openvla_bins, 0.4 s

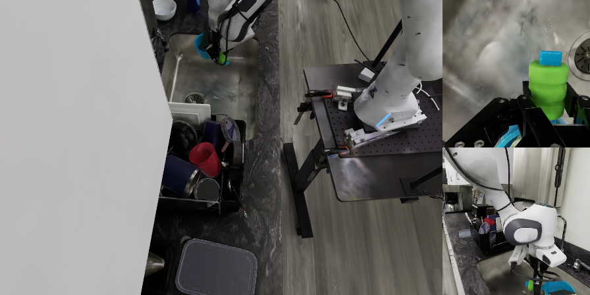R -3 -362 1191, -1 45 90, -82 51 -26, 38. Camera 926, 0 -46 -89

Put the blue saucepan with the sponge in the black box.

129 93 100 129 151 174 0
